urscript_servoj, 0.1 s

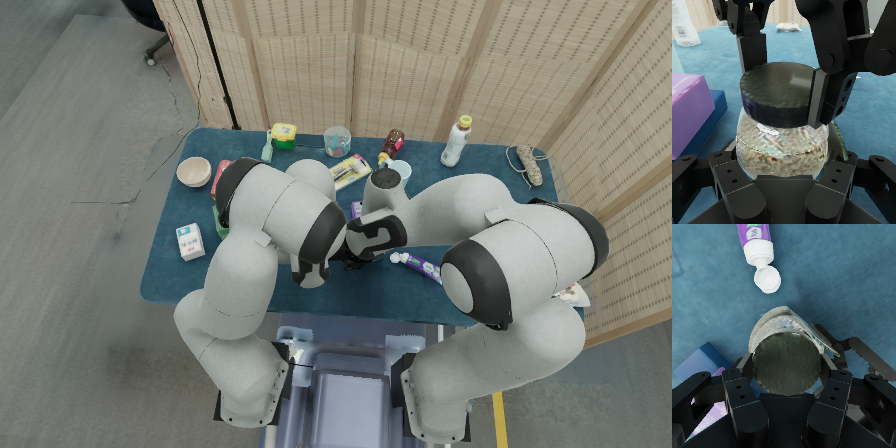R joints 17 3 10 -152 -1 155 102, 379 -56 97, 0 0 -100, -88 48 0, 61. L joints -43 26 19 -150 -129 114 125, 373 -44 36, 28 -85 -45, -95 -31 1, 70. Camera -113 26 1106, 47 3 -88, 8 -100 1
servoj([0.2881, 0.0556, 0.1797, -2.6507, -0.0236, 2.7075, 1.7799]) # right
rq_move(71) # right
servoj([-0.7460, 0.4561, 0.3330, -2.6183, -2.2561, 1.9939, 2.1735]) # left
rq_move(46) # left

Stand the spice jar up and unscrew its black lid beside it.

servoj([0.2834, 0.0472, 0.1858, -2.6530, -0.0197, 2.7012, 1.5952]) # right
rq_move(190) # right
rq_move(166) # left
